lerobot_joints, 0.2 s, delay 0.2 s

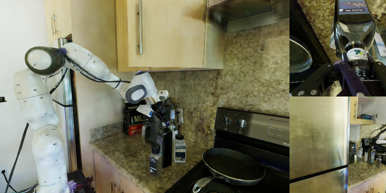R joints -7 -11 -10 -135 3 154 -10, 572 -162 261, 47 -9 -88, 18 98 0, 33. Camera -38 -734 546, 61 78 -14, 78 -62 -1
{"j1.pos": -6.6, "j2.pos": -10.6, "j3.pos": -9.8, "j4.pos": -135.0, "j5.pos": 2.9, "j6.pos": 154.0, "j7.pos": -9.7, "grip.pos": 37}

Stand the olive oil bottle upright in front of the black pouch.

{"j1.pos": -6.9, "j2.pos": -12.8, "j3.pos": -9.4, "j4.pos": -132.3, "j5.pos": 1.9, "j6.pos": 149.0, "j7.pos": -8.8, "grip.pos": 0}
